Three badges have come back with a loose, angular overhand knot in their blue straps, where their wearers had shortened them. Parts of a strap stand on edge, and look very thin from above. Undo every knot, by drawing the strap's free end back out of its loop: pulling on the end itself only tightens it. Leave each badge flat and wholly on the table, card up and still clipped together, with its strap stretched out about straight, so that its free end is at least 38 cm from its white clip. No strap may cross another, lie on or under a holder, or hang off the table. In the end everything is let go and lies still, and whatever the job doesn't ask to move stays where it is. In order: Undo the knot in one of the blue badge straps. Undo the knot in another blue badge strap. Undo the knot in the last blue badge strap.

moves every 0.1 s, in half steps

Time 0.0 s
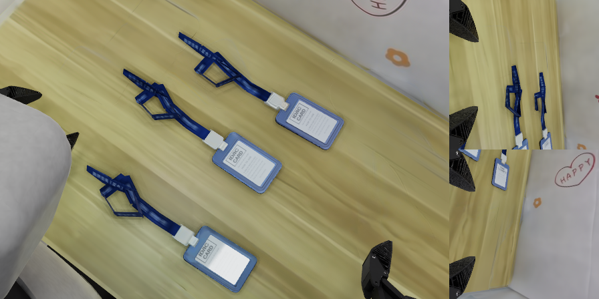C573 R569686277529561574593501463092e489673190 L438720338557561555570499429093e347644247

L527504510493504498479
L556508518485508496479
L574500532485510494483
L547494527494506495493e505542561
L545500527496504498485e506538562
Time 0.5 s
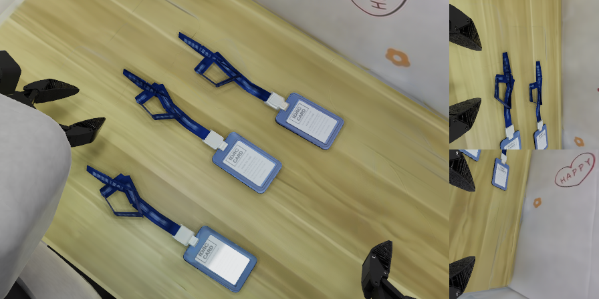C573 R569686277529561574593501463092e489673190 L448721341561564546566489426072e350654257

L557514520492506503486
L572506526493508500489
L553500521494506499500
L550502520496504501487
L563508521494504505487
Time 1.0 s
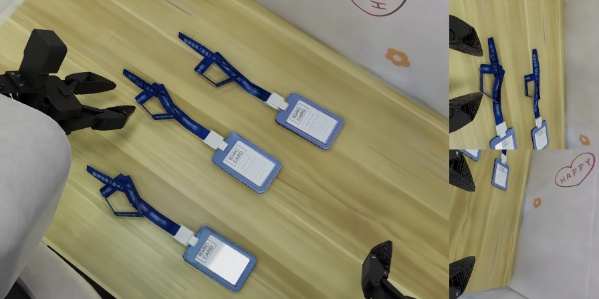C573 R569686277529561574593501463092e489673190 L461724346562569538563486424055e359666270

L575506524494506505490e564546577
L556500518496506501500e540526560
L550502520496506505487
L560506520494506512487
L577496527494506509491
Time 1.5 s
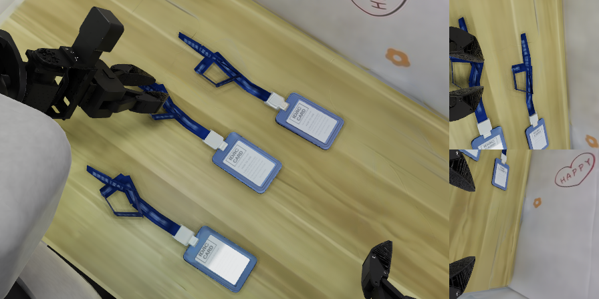C573 R569686277529561574593501463092e489673190 L477726352558576531560486421035e377675287

L557494520496506505500e556510558
L553500518496506508489e559504563
L557508523496506518489
L575502524493508518492
L559496516496506511500e568490559
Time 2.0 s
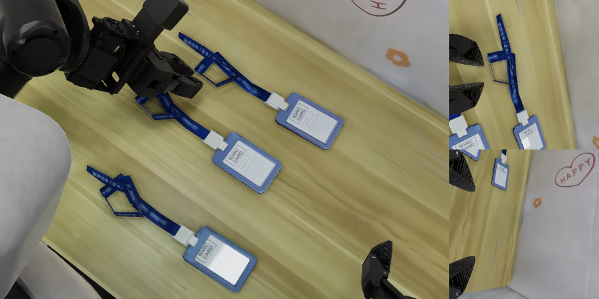C573 R569686277529561574593501463092e489673190 L492727356550583524557489419023e398676303

L545502517498504514500e562482556
L538514517497506520500
L547506513495506516500
L538504511496504515500
L524504509497502510500
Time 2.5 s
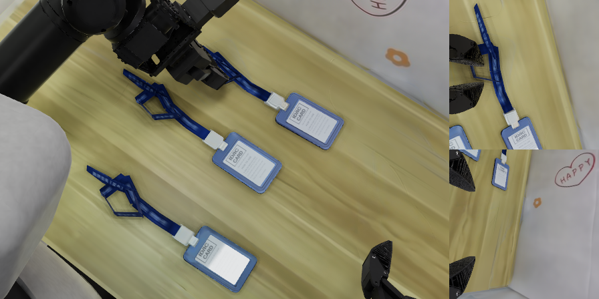C573 R569686277529561574593501463092e489673190 L501729360539590520556494417023e413671315

L519506506498504511500
L517508502497504512500
L517504502497504512500
L514504505498502511500
L514504505498502511500
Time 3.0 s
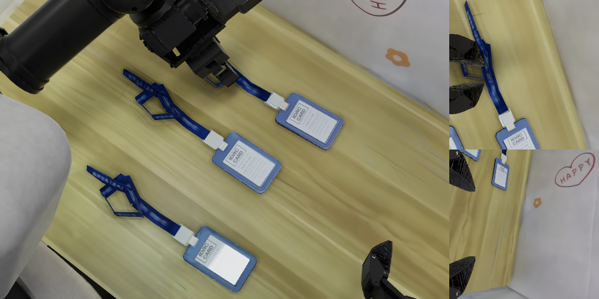C573 R569686277529561574593501463092e489673190 L505730361530594517555498416023e421665322

L514504502498504511500
L512502503497504510500
L507500500
Le498494511
Le493498508
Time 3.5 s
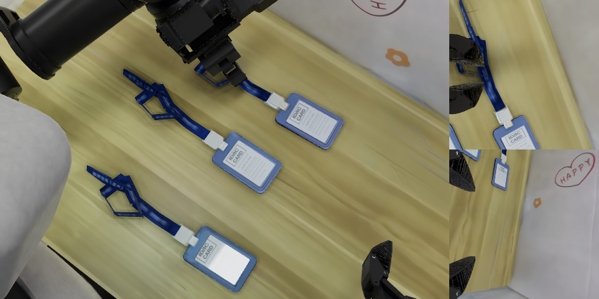C573 R569686277529561574593501463092e489673190 L507730361526595515553499415023e426660325

L495504504
hold
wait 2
L495504496
L492506493500498500500
L491506492
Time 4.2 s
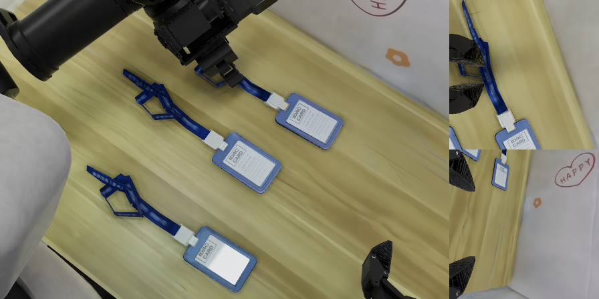C573 R569686277529561574593501463092e489673190 L506732361525596516554500416023e425661325

L493506490e479502508
L496506491e475500513
L486512501504498502500
L492512496
L496512491e483498510
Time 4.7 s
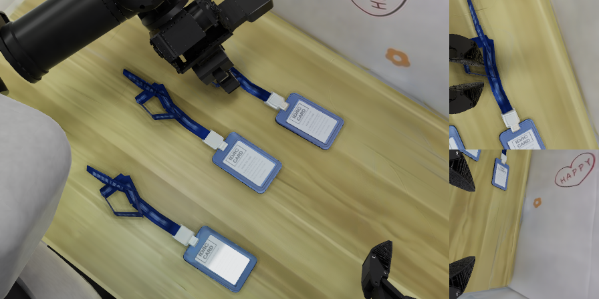C573 R569686277529561574593501463092e489673190 L504733359525595517555500416023e421662326

L495510496e482494519
L491514504
L496514501
L500512500
L498512501e489486523
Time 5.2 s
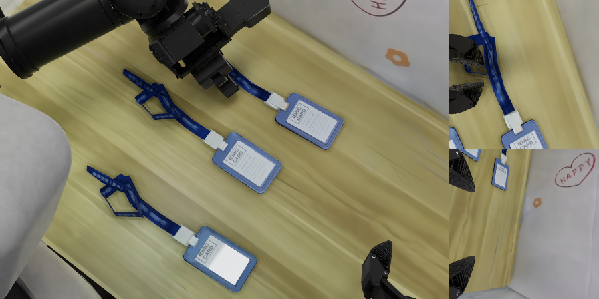C573 R569686277529561574593501463092e489673190 L504736358526595516555499416023e419661328

L498510501e487484527
L490512510
L497512502
L498510501
L500500500
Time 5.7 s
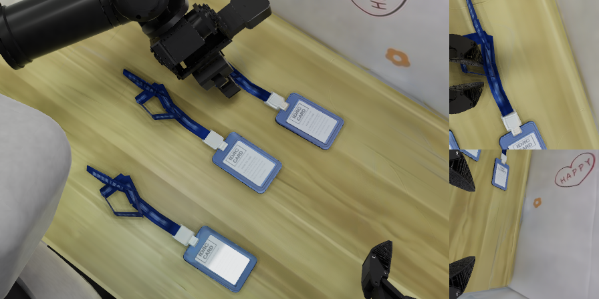C573 R569686277529561574593501463092e489673190 L504738359526595517555500416023e417659331

L500500500
hold
hold
L500500500499500498477
L500498500499500498477
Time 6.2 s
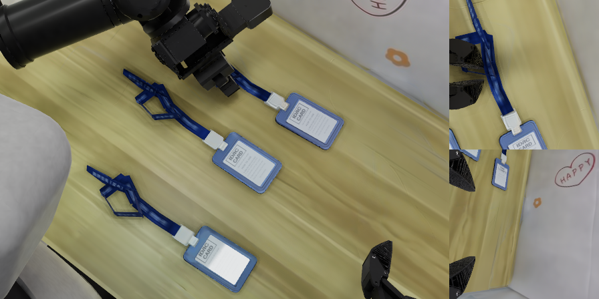C573 R569686277529561574593501463092e489673190 L505738359526595516554500416008e418659331

L498500501502500499486
hold
Le496494508
Le496494508
hold
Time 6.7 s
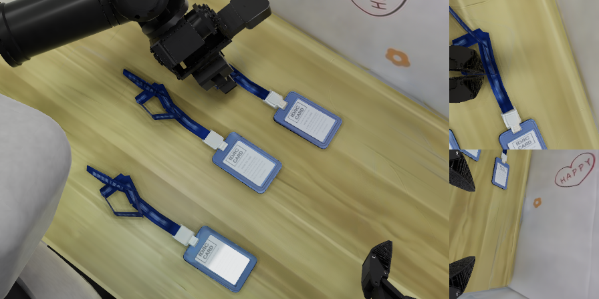C573 R569686277529561574593501463092e489673190 L504738359526595517554500416002e417659332

hold
hold
hold
hold
hold
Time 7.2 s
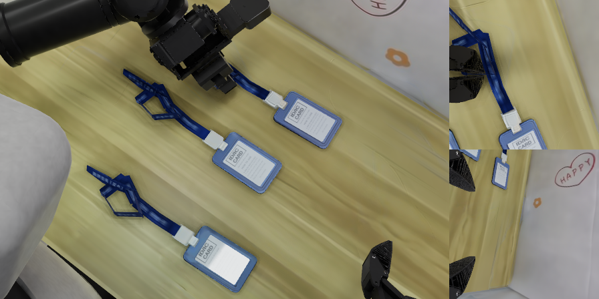C573 R569686277529561574593501463092e489673190 L504738359526595517554500416002e417659332

hold
hold
L517484492498502504499
L534468485496504505499
L553464481
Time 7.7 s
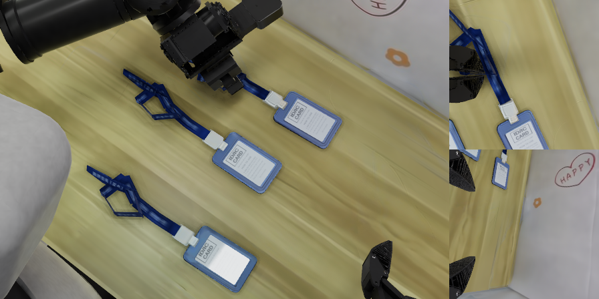C573 R569686277529561574593501463092e489673190 L507735357524596515553500415002e421657332

L551474482498502501499e544470509
L551486477e544468509
L551494485
L558504474500496500499
L566506471500490500499
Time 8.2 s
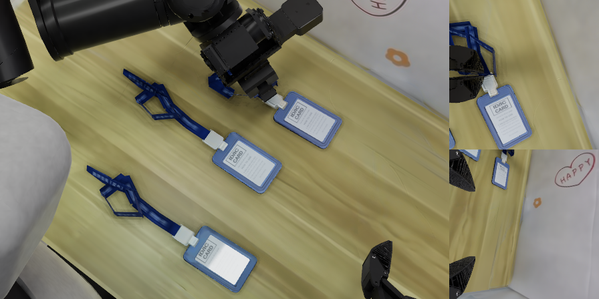C573 R569686277529561574593501463092e489673190 L523732351524596515555500416002e433651331

L541504477498488501499
L516500488498486501499
L476494501493478498499e464518512
L448488501486474495499e428534521
L429490518488472497499
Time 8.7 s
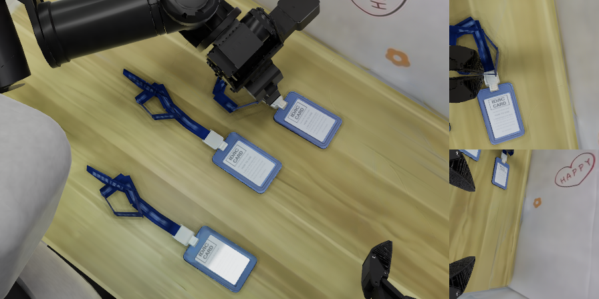C573 R569686277529561574593501463092e489673190 L520730350522597513569494428002e430654330

L437482512485470494499
L447472509486468491499
L450466510486468491499
L454460509486466491499e430516507
L457458512487464492499e428510511
